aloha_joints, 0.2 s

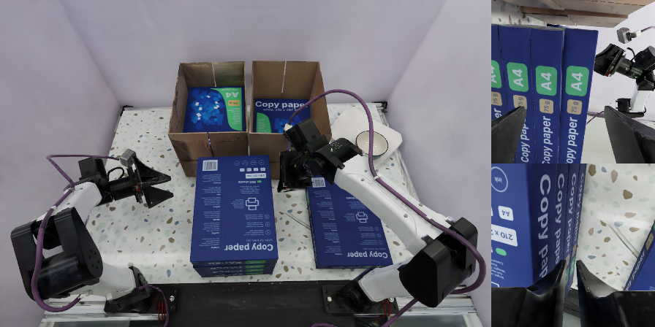R joints 31 86 77 -53 -7 28, 270 -93 173, 33 34 -88, 15 -94 -31, 14. L joints 23 87 46 -31 78 -19, 278 237 168, 44 -88 -20, 9 -17 98, 87. Camera -80 -1 851, 54 1 -84, 0 -100 -2
[0.408, 1.517, 0.811, -0.549, 1.364, -0.326, 1.00, 0.546, 1.500, 1.339, -0.920, -0.118, 0.489, 0.16]

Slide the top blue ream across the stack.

[0.408, 1.517, 0.811, -0.549, 1.364, -0.326, 1.00, 0.575, 1.532, 1.374, -0.892, -0.136, 0.521, 0.16]
